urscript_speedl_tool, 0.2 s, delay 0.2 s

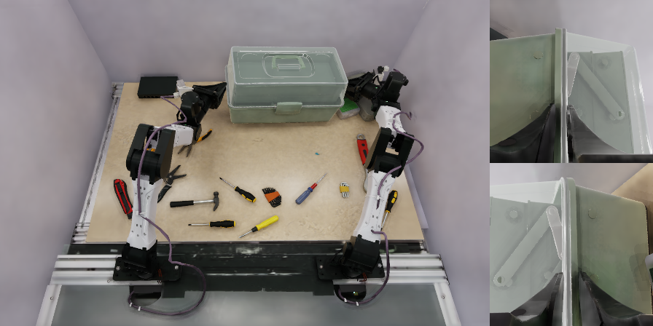R 369 855 816, -69 14 71, 16 99 -4, 14. L -80 823 776, 34 5 94, 2 -100 4, 14. Camera 972, 0 88 48, 100 0 0

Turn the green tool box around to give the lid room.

speedl(in_tool([-0.001, -0.030, 0.001, 0.01, -0.01, 0.03]), a=5) # right
rq_move(255) # right
speedl(in_tool([0.000, 0.001, 0.000, 0.00, 0.00, 0.00]), a=5) # left
rq_move(254) # left
